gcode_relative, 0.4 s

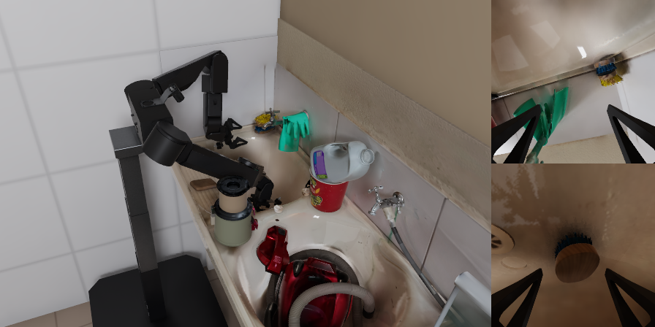R 400 -50 52, -36 -13 -92, -9 -98 18, 95. L 450 226 331, 94 0 -34, 10 95 29, 99. Camera -212 -1445 1393, 31 76 -56, 93 -38 0

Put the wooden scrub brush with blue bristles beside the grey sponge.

T1 G91 G1 X-5.3 Y15.8 Z-21.3 A3.3 B-3.8 C-0.7 S96.4
